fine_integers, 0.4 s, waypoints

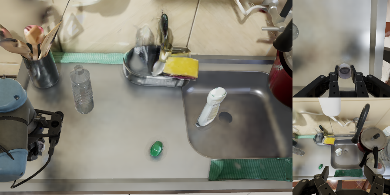R 375 -372 517, 48 0 -88, 0 -100 -1, 88. L 359 230 54, 10 2 -100, -99 5 -9, 33. Camera -10 -26 830, 58 -7 -81, -3 -100 6
37465,-37190,51746,-30394,52,-7768,8760,35907,23034,5405,-21099,22086,-749,3306

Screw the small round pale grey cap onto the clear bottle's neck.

37467,-37190,51748,-30393,52,-7769,8760,37353,13697,9857,-16621,21235,-4647,0
